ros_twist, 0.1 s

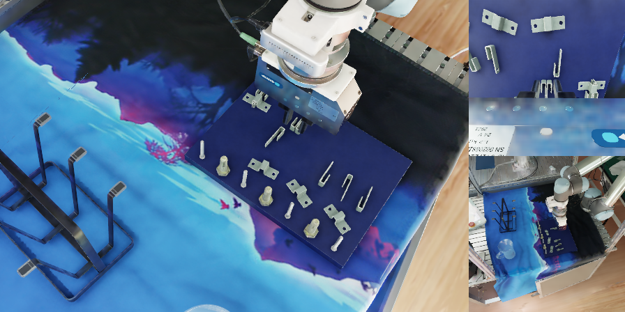R 285 188 54, 0 0 -100, 13 -99 0, 21. Camera 704 390 725, -39 -30 -87, -68 73 5

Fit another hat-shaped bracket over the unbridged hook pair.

twist: {linear: {x: 0.176, y: 0.016, z: -0.002}, angular: {x: 0.00, y: 0.01, z: 0.29}}
gripper: {position: 0.019}
